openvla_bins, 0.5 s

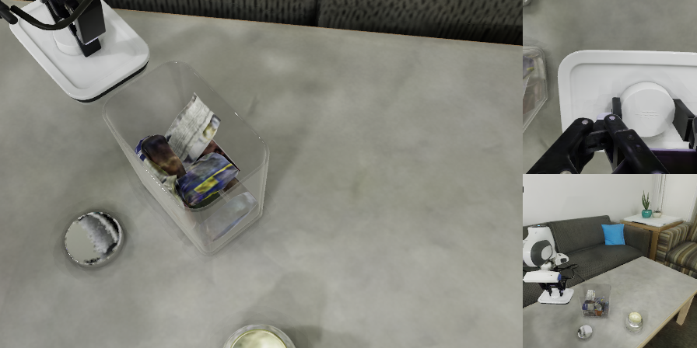R -210 -160 599, -1 46 89, -67 -66 33, 51. Camera 579, -1 -45 -89

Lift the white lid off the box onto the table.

128 143 156 128 128 128 34
